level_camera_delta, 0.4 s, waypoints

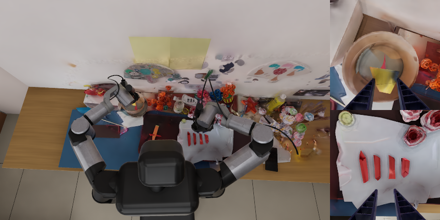R 202 1173 295, 0 100 0, 100 0 3, 28. L -241 1176 518, -1 93 36, 96 -10 28, 37. Camera 1308, -2 94 35, 100 2 0

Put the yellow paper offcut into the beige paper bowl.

R500500500500500500499 L492536510501501500494
